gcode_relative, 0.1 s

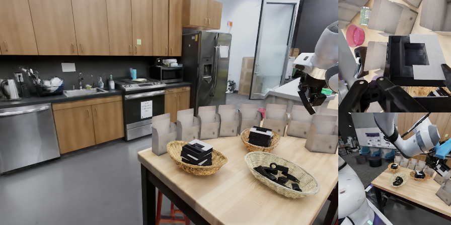R 472 -353 245, 39 -54 -75, -69 37 -62, 72. Camera 77 516 423, 84 -45 -31, -47 -88 1

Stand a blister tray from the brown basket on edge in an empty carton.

G91 G1 X-4.5 Y-8.5 Z5.8 A3.6 B-2.2 C-4.1 S61.6
